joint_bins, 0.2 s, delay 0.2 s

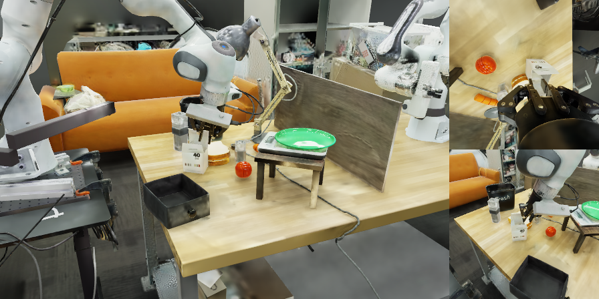R joints -19 26 -1 -118 30 130 -96, 538 -116 128, -3 38 -92, -81 54 25, 28. Camera 103 -1239 576, 38 84 -38, 91 -41 0

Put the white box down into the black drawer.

129 133 130 128 130 134 126 81
